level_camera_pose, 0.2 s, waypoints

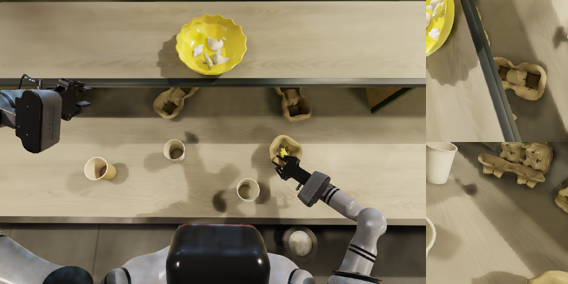R 227 800 172, -55 56 62, 55 -32 77, 20. L -308 482 258, 22 81 55, -31 59 -75, 31. Camera 858, -1 96 29, 100 1 0
R557700293445556562555468577020 L423621314522581555469559425031

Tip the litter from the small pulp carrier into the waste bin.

R553685293445555562554467577016 L423621314523581555469559425032
